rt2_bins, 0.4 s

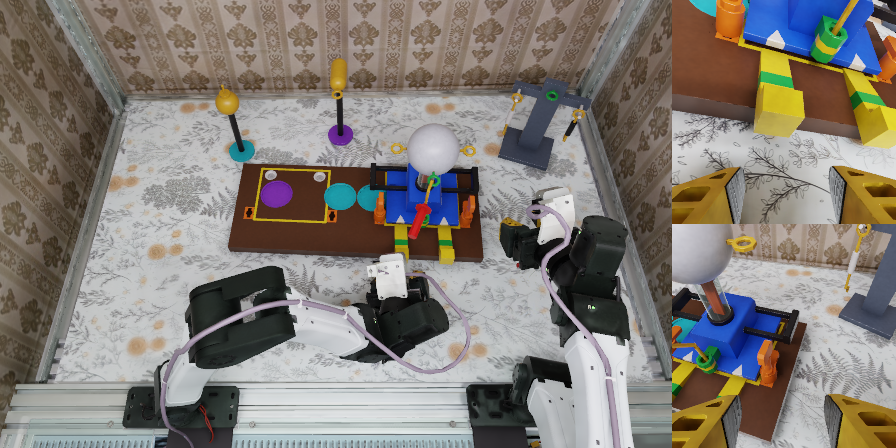R 266 -293 200, 88 22 -43, 24 -97 -1, 43. L 229 -101 49, 86 -21 -47, -5 -94 34, 43. Camera -171 2 959, 50 3 -87, 0 -100 -3

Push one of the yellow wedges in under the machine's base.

0 128 128 128 128 128 128 137 137 125 131 128 128 121 232
